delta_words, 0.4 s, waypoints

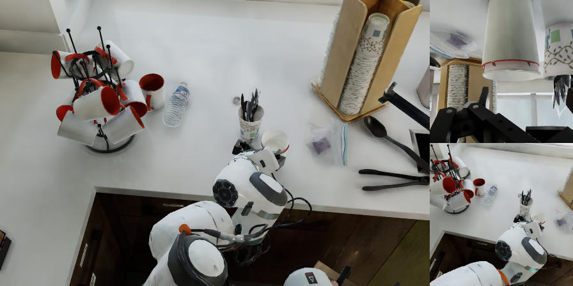R 153 1092 809, 38 50 78, -90 -1 44, 88. Camera 1245, 0 80 60, 100 0 0

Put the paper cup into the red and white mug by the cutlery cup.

R left 17 up 39 near 57 tipnear 2 cw 1 open 1
